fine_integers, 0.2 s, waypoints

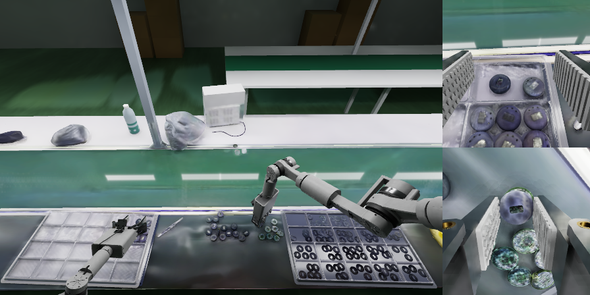R 509 -158 30, 0 1 -100, 71 -71 -1, 26. L 481 348 98, 83 -4 -55, -5 -100 0, 61. Base. Camera 59 1 875, 74 1 -68, 1 -100 0
50875,-15840,3014,-28953,-12008,8,2610,48077,34829,9769,27469,-645,14730,6071,0,0,0

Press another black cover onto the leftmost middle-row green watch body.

51060,-16185,2696,-28994,-12052,13,2648,48087,34778,9836,27532,-606,14694,6206,-1,-1,-2
